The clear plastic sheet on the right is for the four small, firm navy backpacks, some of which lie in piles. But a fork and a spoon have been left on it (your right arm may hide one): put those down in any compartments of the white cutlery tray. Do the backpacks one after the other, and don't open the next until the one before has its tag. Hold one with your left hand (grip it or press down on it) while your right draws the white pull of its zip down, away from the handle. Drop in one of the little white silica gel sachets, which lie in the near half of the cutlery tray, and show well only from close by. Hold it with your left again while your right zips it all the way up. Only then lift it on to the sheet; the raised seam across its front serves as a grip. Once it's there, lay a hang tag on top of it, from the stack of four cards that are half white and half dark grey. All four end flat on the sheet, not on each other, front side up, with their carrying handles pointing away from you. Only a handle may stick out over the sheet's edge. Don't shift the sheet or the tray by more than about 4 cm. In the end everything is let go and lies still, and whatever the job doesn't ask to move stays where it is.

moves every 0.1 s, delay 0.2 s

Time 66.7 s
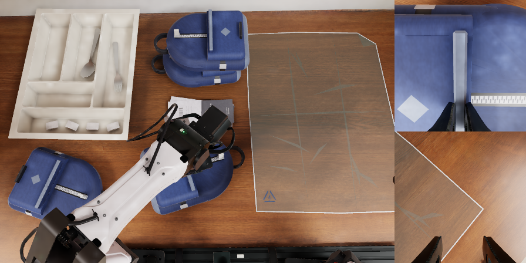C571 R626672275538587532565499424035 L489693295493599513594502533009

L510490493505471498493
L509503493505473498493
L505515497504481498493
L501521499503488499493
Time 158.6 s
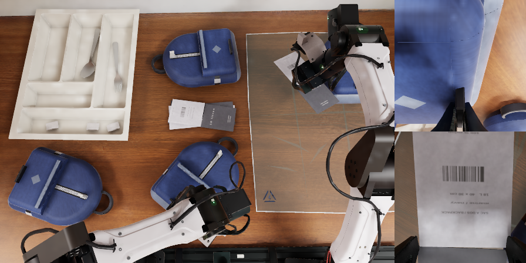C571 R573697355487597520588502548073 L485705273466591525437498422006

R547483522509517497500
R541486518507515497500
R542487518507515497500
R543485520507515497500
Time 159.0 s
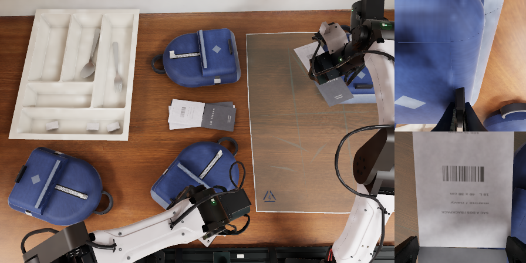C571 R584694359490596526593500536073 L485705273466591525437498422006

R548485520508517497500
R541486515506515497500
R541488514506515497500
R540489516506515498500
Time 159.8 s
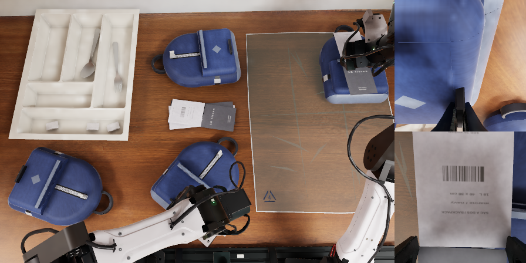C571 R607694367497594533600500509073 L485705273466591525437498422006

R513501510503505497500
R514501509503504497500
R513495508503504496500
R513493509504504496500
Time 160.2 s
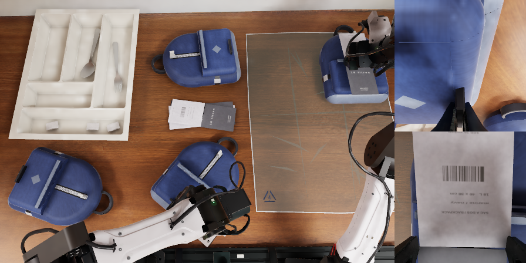C571 R609698368497595532600502505073 L485705273466591525437498422006

R512493509504503496500
R511494509504503496500
R511496509504503496500
R511499509503503496500
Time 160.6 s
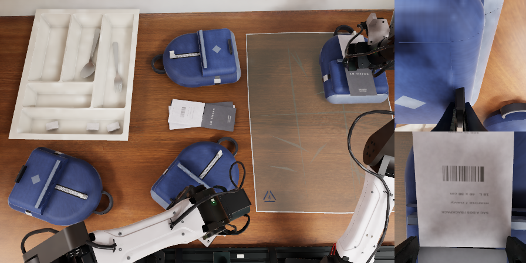C571 R610700369497595531600502504073 L485705273466591525437498422006

R511499507503503496500
R510498506502503496500
R510499505502502496500
R510499504501502497500
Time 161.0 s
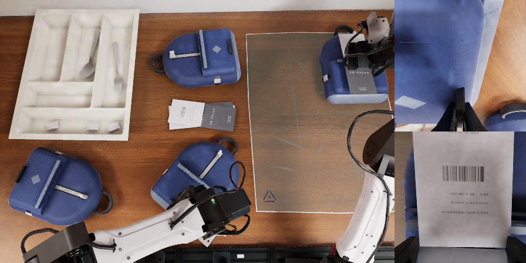C571 R610700370497594533600502503073 L485705273466591525437498422006

R510499504501502497500
R510498504502502496500
R508498502501502497500
R507499501501502498500
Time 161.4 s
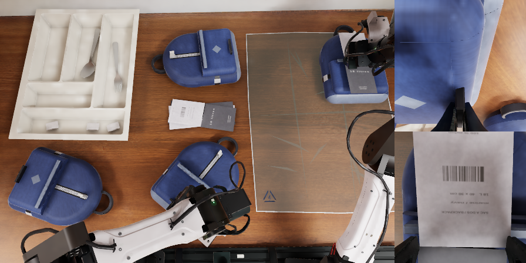C571 R611700370498594533600501503073 L485705273466591525437498422006

R505499500
R503499500
hold
hold
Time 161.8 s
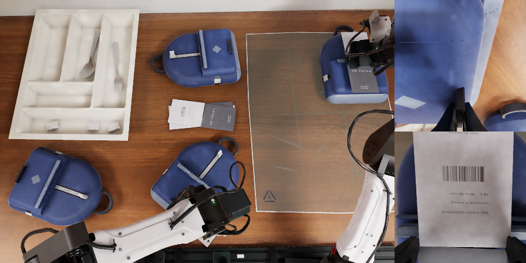C571 R612700371499594534600500502073 L485705273466591525437498422006

hold
hold
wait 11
R499499499500500499520
R499498499500500499520
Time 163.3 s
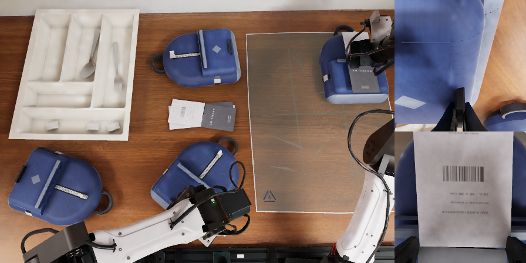C571 R613700371500594534600499501073 L485705273466591525437498422006

R499496499500500500511
R500494500
R499494501
R500494501
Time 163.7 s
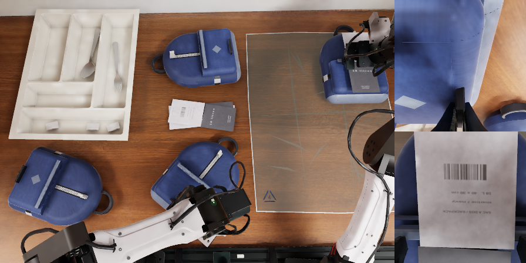C571 R613701371500594534600500501092 L485705273466591525437498422006

R500485498
R500476496
R488467489502502500500
R476460481502504501500
R468465476501507502490
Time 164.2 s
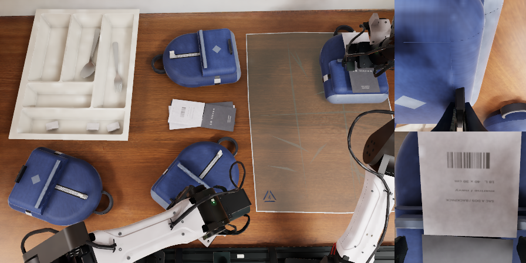C571 R612700368499595531600501501092 L485705273466591525437498422006

R460474481501507502490
R457489481498507503495
R469498486497506503500
R472499486497507503494
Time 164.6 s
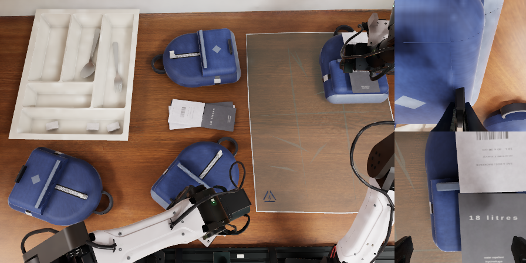C571 R603691360499596529600502495083 L485705273466591525437498422006

R471497483497508503494
R464494480497508503500
R470490488500506502500
R470492487499507502493
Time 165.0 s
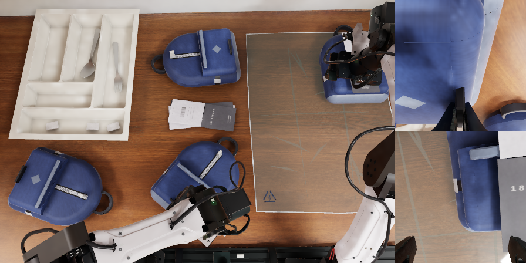C571 R593694353497598522599505488077 L485705273466591525437498422006

R469494484498508502493
R464496480496509502500
R471495485498506502500
R471495483498507502494
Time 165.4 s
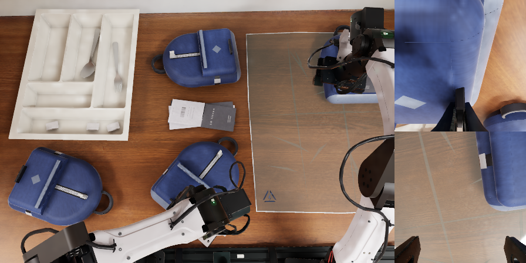C571 R583693348496598518598507482071 L485705273466591525437498422006

R470496480496508502494
R463497477495509502500
R471496483497507502500
R472497482497507502493
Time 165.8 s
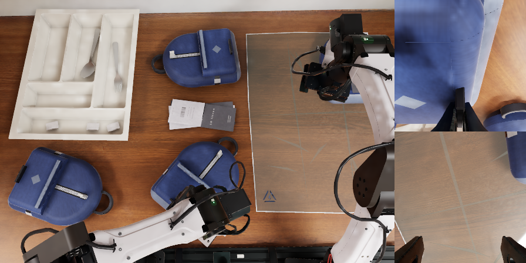C571 R573694342495599513596508475065 L485705273466591525437498422006

R470497479496508502493
R463497475495509502500
R470496481496507502500
R471497481496508502494
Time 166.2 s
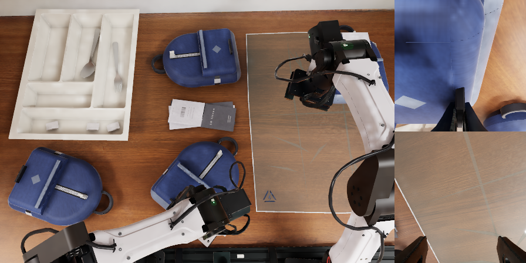C571 R563694336494599508594508468059 L485705273466591525437498422006

R470498479496508503494
R462498475495508503500
R470497481496507503500
R470496481496508503493
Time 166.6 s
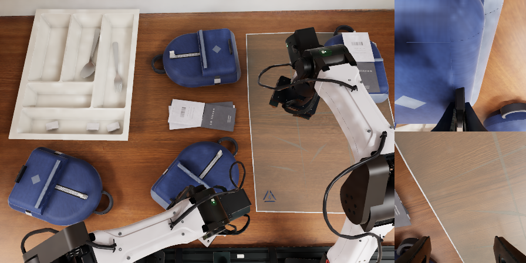C571 R553695331494600504592507461053 L485705273466591525437498422006

R468497478495509503493
R461498473493509503500
R468497479495507503500
R470498480495508503494
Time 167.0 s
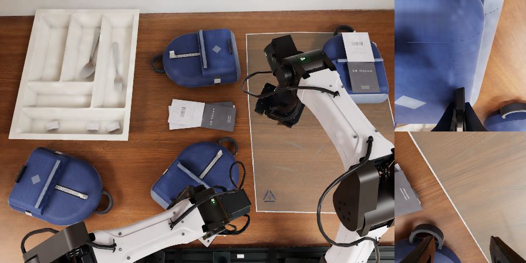C571 R544695325494600499589505455047 L485705273466591525437498422006

R468499478494508503494
R461499473493509503500
R468499479494507503500
R471500480494507503494
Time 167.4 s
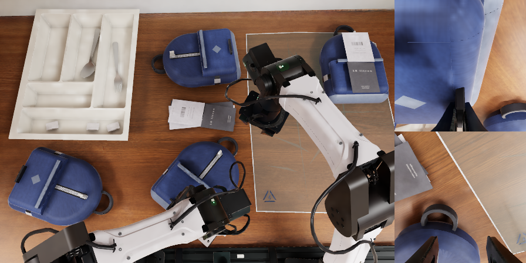C571 R534695319492600495586504449041 L485705273466591525437498422006

R473501483494507502494
R471501482494507502500
R472502484495506502500
R477502489495505502500
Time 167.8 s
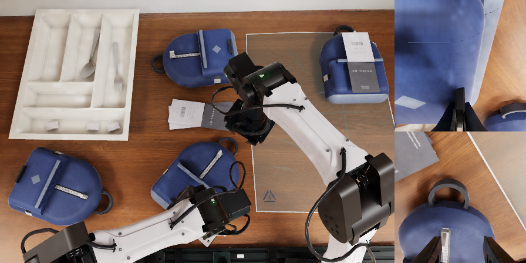C571 R525695312491599490582502443036 L485705273466591525437498422006

R483502493496504501500
R484503495497503501500
R485504495497502501500
R484504495497502501500
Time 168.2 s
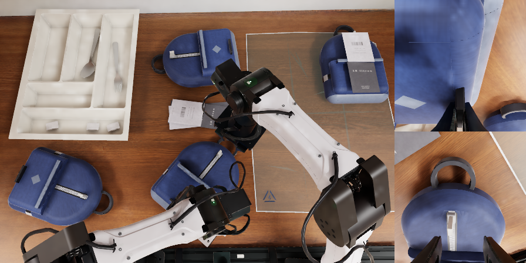C571 R520694308490599488580501439036 L485705273466591525437498422006

R484504495497501501500
R485503495497501501500
R485503495496501501500
R487503497497501501500
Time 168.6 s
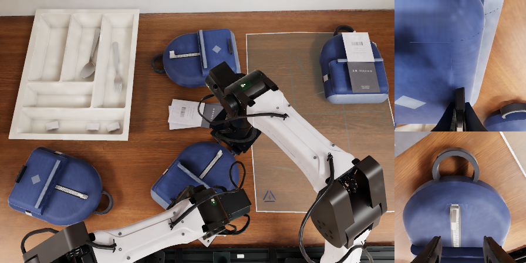C571 R517694307489599487578500438036 L485705273466591525437498422006

R490504498
R492504499
R492504499
R492504499
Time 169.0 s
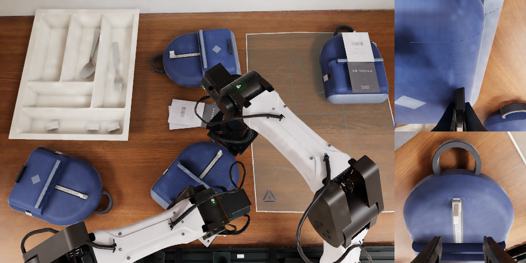C571 R515694306489598486577499436036 L485705273466591525437498422006

R493504499
R494503500
R496501501
R497500501
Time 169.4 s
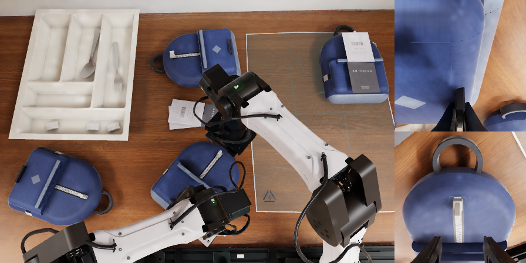C571 R514695305489598485577499436036 L485705273466591525437498422006

hold
hold
hold
hold
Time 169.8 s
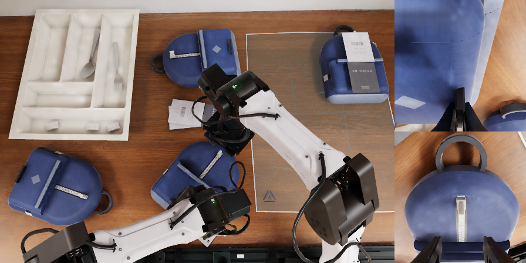C571 R514695306488598484577499437035 L485705273466591525437498422006

R501505500
R501510500
R501516499
R503521497
R505523495497500498500
R505521494497500498500
R505518495
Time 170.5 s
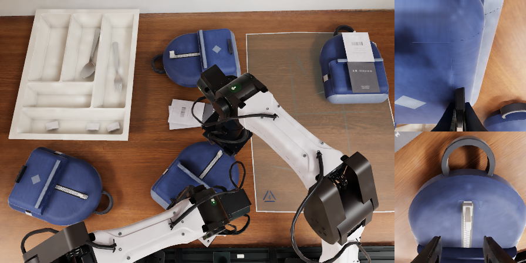C571 R513698307487598486577501437035 L485705273466591525437498422006

R505514495
R505514495
R505515495
R505517495
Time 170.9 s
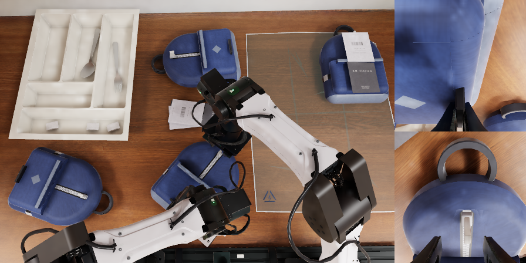C571 R513701307487598485577501437035 L485705273466591525437498422006

R505515495
R505512495
R505509495
R505508495
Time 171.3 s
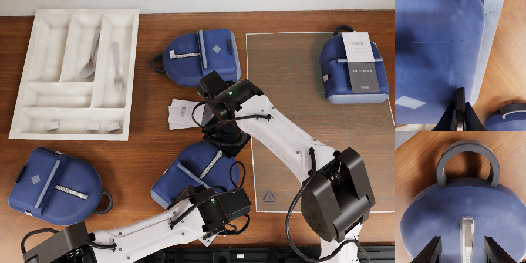C571 R513704307487598485577500437035 L485705273466591525437498422006

R505508495
R504505496
R503502498
hold
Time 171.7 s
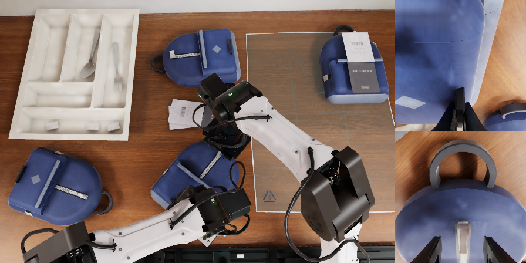C571 R513705306488598484577499437035 L485705273466591525437498422006

hold
hold
hold
R500499501500500501465
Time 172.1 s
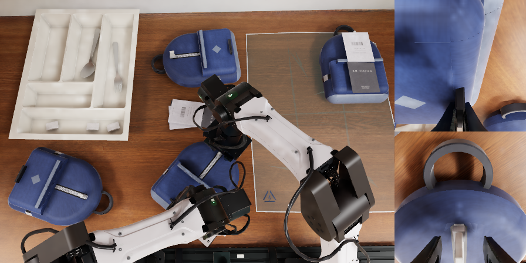C571 R514706305489598483577498437035 L485705273466591525437498422006

R500499501501500501465
R500499500500500500488
R501499499500500500495
R501499499500500500495
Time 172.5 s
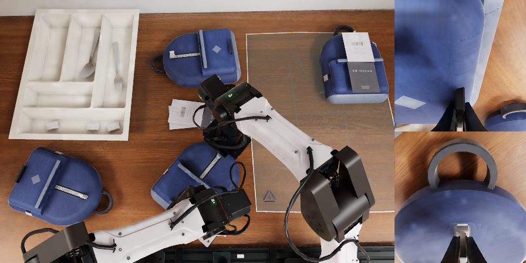C571 R513706305488598484577499437006 L485705273466591525437498423006

R501499499500500500495
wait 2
R496499494498500501495
R491500488497500502495
R486500481494500505495
R479500472491500506495
R472501465489500508495
R465501458487499510495
R461501452484499512495
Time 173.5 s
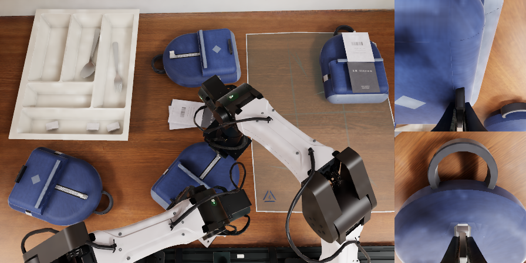C571 R513706305487598484577500436006 L485705273466591525437498423006

R460501450482499513495
R464501454482499513495
R464502454481499514495
R464502455481499514495
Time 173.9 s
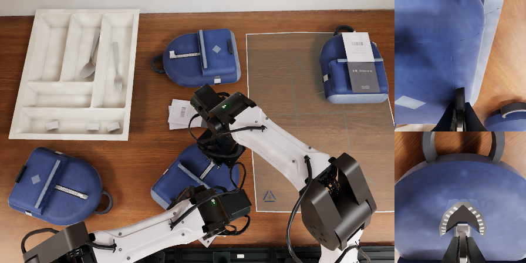C571 R509706300486597483577500436006 L485705273466591525437498423006

R465502455480499513495
R466502456481499513495
R469502461482499512495
R471502462483499511495
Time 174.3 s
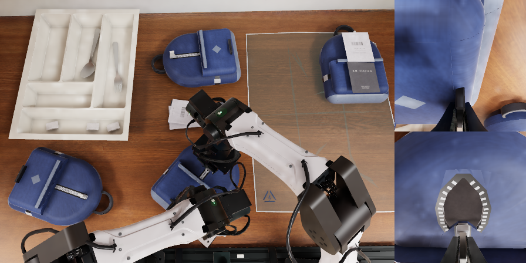C571 R505706295482596479577501436006 L485705273466591525437498423006

R472502464483499510495
R472502463484499510495
R472502464484499510495
R473502464484499510495
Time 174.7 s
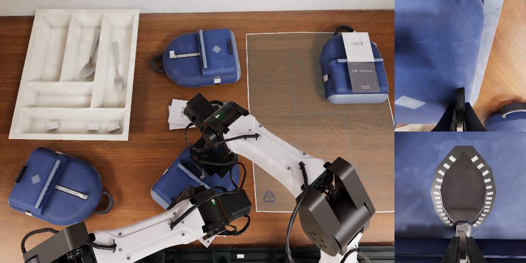C571 R503706292478594475577501436006 L485705273466591525437498423006

R473503465484499509495
R474503465484499509495
R474503466484499509495
R474502466484499509495
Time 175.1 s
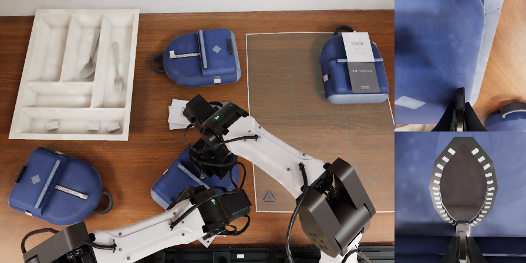C571 R502706292478594475577501436006 L485705273466591525437498423006

R474502466484499509495
R474502466484498509495
R474502466484499509495
R474502466484499509495
R480502474488499507495
R487501483492499505495
R493501491496500502495
R499500500500500500495
R499501499499500500527
R498500499499500500527
R498500499500500500517
R498500500
R498500500
R497499501
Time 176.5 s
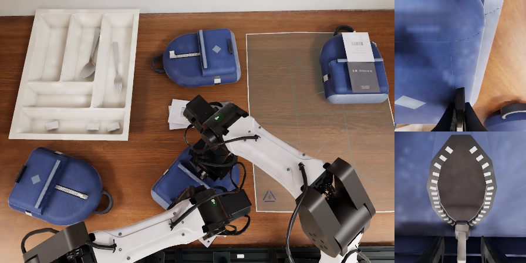C571 R503706291478594474577501436031 L485705273466591525437498423006

R498492502502500499500 L500499499
R499486503504500497500
R504473507508499494500 L500499499500500500528
R509461512512499491500 L500499500500500500528
R508463515513499493500 L500499500500500500518
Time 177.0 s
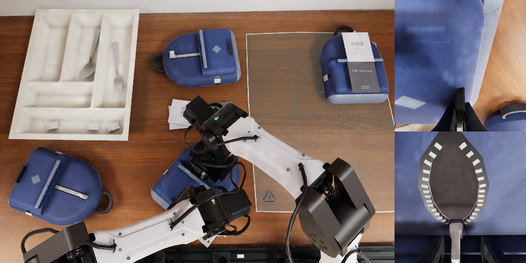C571 R503706290480594473577498436031 L485705273466591525437498422010

R518472518512500497500 L501493500
R531482516509500499500 L501486500
R539489513506500499500 L500483500
R547493513504500498500 L495477505500499498500
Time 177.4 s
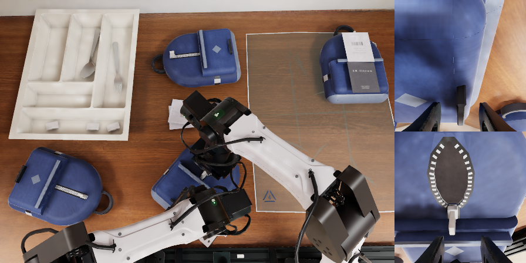C571 R506698292486597479578498437031 L485704273466591525437498422032

R547495512503498498500 L490471509500497497500
R545495511503497499500 L487469512500497496500
R544494509503497499500 L481479519500496495500
R544494508503497499500 L474491524499496495500
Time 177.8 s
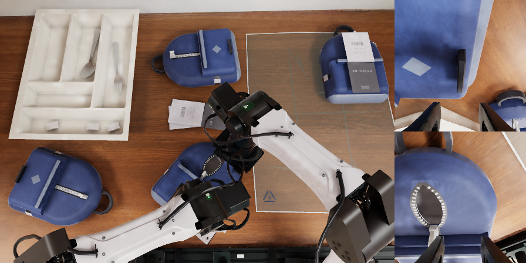C571 R520697295486597481576498435031 L483696275467592524440499420032

R545494508503496499500 L468498527498496495500
R533495506503496499500 L477501517497500498500
R532495505503496498500 L475504514496501499500
R535495505502497498500 L472506517495499497500
